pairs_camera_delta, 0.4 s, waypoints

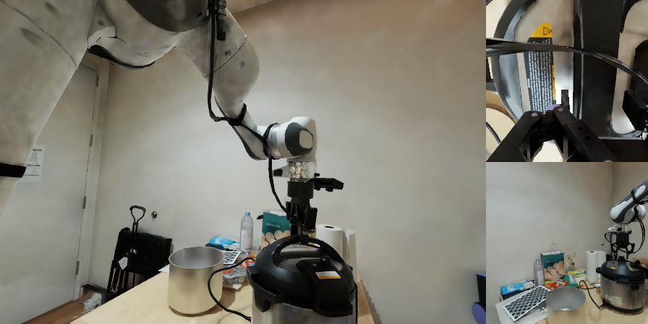R 162 219 568, -6 100 -8, 20 -7 -98, 58. Camera 484, 4 -100 7

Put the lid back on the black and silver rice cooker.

position x=+7 y=-90 z=-14 rotation rx=+0.4 ry=-0.6 rz=-0.2 grip=+1
